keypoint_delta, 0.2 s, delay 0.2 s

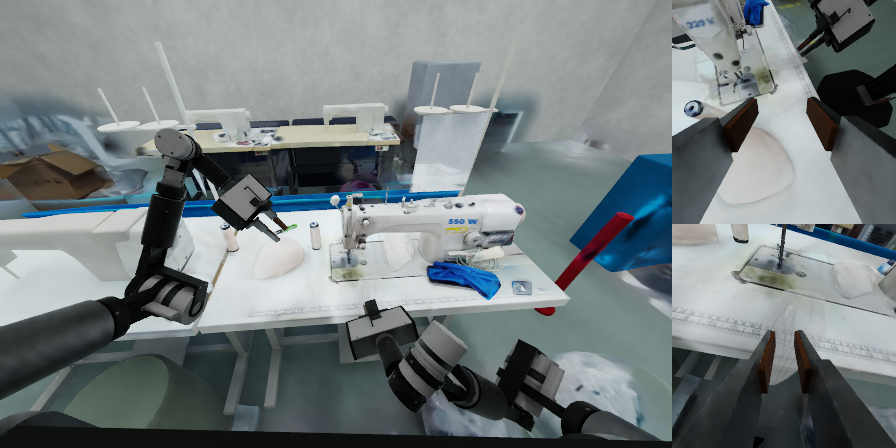R 82 570 360, -5 57 82, 96 -18 19, 16. L -165 402 491, 65 74 -17, -24 0 -97, 44. Base. Head 0 37. Camera 604, -1 61 79, 100 2 0

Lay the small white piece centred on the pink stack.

R502510462486486512518445529 L500500500499500496501500504 B500500501
